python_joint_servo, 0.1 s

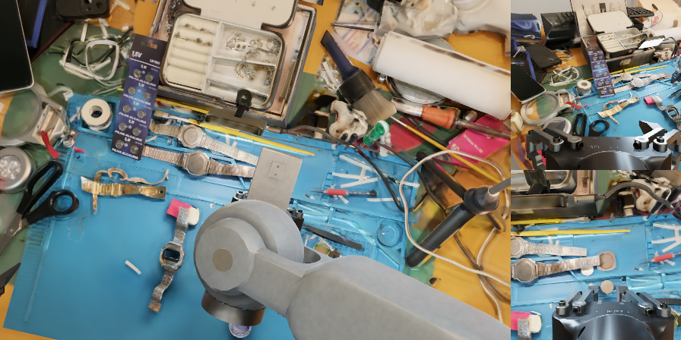R joints 21 72 -78 94 146 -4 67, 476 19 12, 31 1 -95, 3 -100 0, 25. L joints 108 -79 -73 -135 -14 34 45, 306 324 124, 79 -24 -57, -29 -96 0, 103. Camera 355 0 770, 21 7 -98, 34 -94 0
right.servo_j([0.365, 1.262, -1.368, 1.645, 2.556, -0.067, 1.173])
right.gripper.move(0.025)
left.servo_j([1.887, -1.384, -1.268, -2.362, -0.240, 0.597, 0.785])
left.gripper.move(0.103)

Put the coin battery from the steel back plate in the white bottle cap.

right.servo_j([0.361, 1.263, -1.372, 1.647, 2.551, -0.061, 1.171])
right.gripper.move(0.011)
